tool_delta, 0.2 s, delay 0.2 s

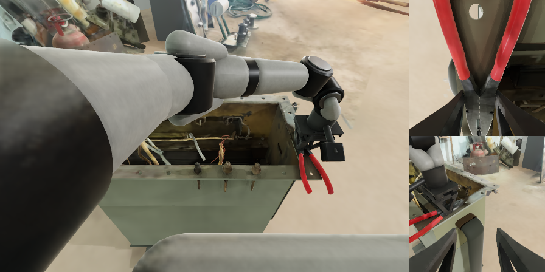R 501 303 304, -70 17 69, 70 0 71, 41. L 285 432 379, -1 100 7, -100 -1 2, 32. Base. Camera 1086, 0 72 70, 100 0 0

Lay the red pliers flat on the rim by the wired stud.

R500500500500500500501 L503495498502500501520 B500500500
